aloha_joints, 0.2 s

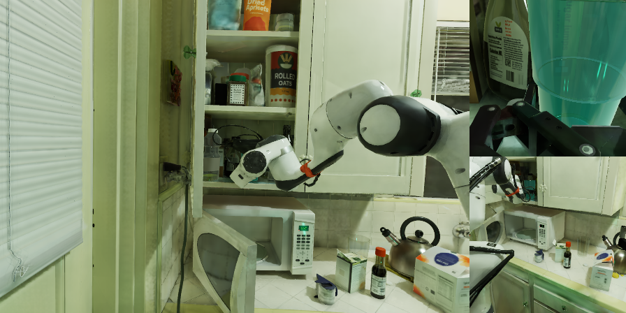R joints 7 22 -3 -88 -108 148 -63, 853 1 414, 88 -44 -14, -45 -89 0, 86. Camera -86 509 516, 91 -42 -5, -41 -91 4
[0.120, 0.388, -0.049, -1.543, -1.887, 2.585, -1.099, 0.98]

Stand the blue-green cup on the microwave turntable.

[0.131, 0.401, -0.057, -1.531, -1.888, 2.579, -1.102, 0.87]
